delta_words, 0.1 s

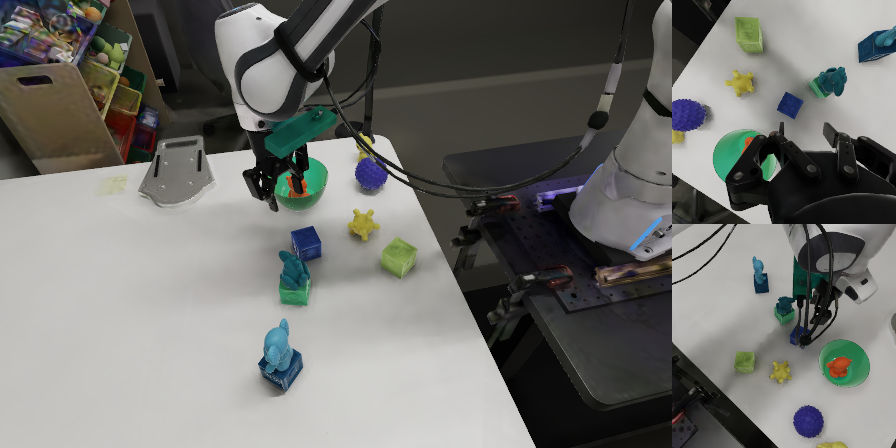R -100 566 585, 14 98 -15, -66 -2 -75, 66. Camera 726, 0 74 67, 100 0 0

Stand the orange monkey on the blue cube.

R right 7 down 2 away 40 tipaway 1 ccw 1 tipleft 3 open 1
